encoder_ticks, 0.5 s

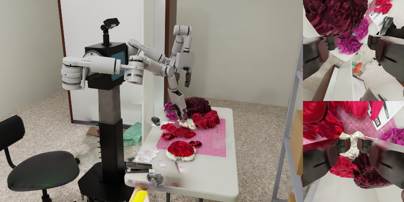R joints -9 115 152 52 92 -44 34, 521 189 50, 16 34 -93, -72 69 13, 31. L joints -149 -74 113 -106 -71 147 -23, 438 422 248, -9 -6 -99, -66 -74 10, 102. Camera 955 -1672 900, -33 88 -34, 94 35 0
1943,3351,3774,2639,3097,1542,2433,31,354,1207,3329,844,1242,3725,1785,102

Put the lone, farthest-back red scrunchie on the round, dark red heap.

1943,3351,3774,2640,3097,1542,2433,33,354,1207,3329,844,1242,3725,1785,102
